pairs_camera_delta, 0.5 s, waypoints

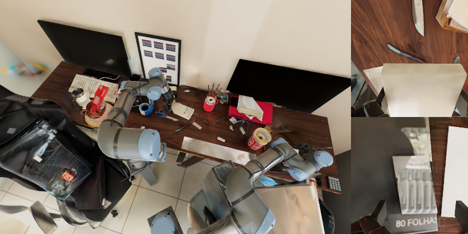R 764 299 1127, 12 31 94, 98 12 -16, 87. L -3 -63 1187, 38 62 69, 47 -77 43, 80. Camera 1194, 0 -50 -86

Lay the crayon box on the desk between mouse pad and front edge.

R: rotation rx=+0.0 ry=+0.0 rz=-0.1 grip=+1 | L: position x=-191 y=-12 z=+53 rotation rx=+1.8 ry=-18.5 rz=-28.4 grip=-41
